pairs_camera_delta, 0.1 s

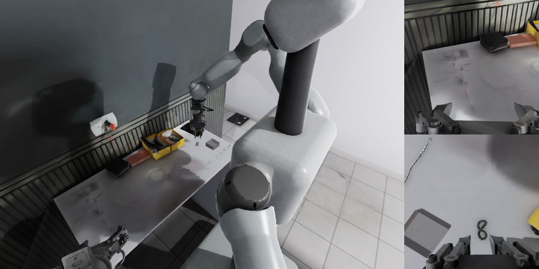R -25 16 1157, -1 78 63, -99 -10 11, 28. L -287 292 577, -35 2 94, 89 -31 34, 89. Camera 796, 1 -78 -63

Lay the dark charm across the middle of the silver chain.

R: position x=-3 y=+6 z=+28 rotation rx=+0.1 ry=-0.4 rz=-0.5 grip=+1
